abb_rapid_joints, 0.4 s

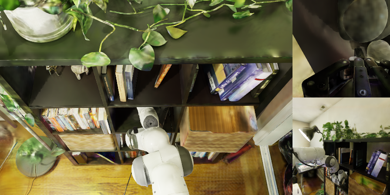R joints 9 91 -4 -65 3 196 -64, 768 86 21, 62 3 -78, -74 34 -57, 0. Camera 76 118 1518, 45 -2 -89, -5 -100 0
MoveAbsJ [9.4,91.0,-3.9,-65.4,3.1,195.7,-63.6], vmax, fine, tool0;
g_MoveTo 0.0;

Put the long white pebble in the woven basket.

MoveAbsJ [12.7,86.0,-3.4,-75.7,13.4,198.8,-56.0], vmax, fine, tool0;
